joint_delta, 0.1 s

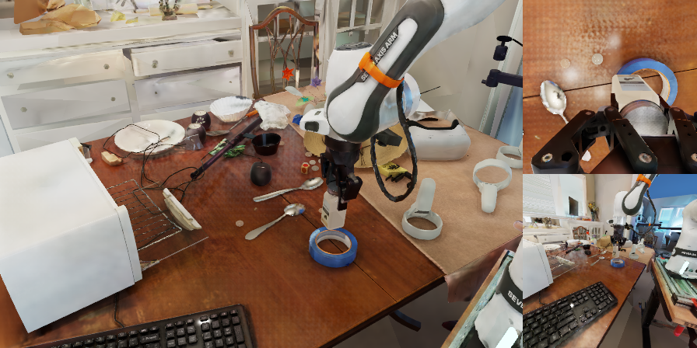R joints 3 1 -9 -153 1 154 -71, 411 -40 112, -1 2 -100, -90 44 2, 43. Camera 4 642 694, 57 -61 -55, -73 -68 0

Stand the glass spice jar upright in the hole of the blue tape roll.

R510468510463471513533459
